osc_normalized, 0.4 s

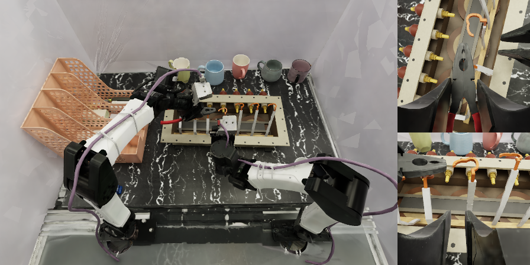R 329 -32 164, 99 0 -10, 0 -100 1, 20. L 376 43 210, 27 -79 -55, -96 -21 -17, 31. Camera -94 31 847, 51 2 -86, 1 -100 -2

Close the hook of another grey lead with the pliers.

[0.109, -0.026, -0.002, 0.009, 0.000, -0.003, 0.50, 0.000, 0.003, -0.005, 0.003, -0.006, -0.003, 0.91]
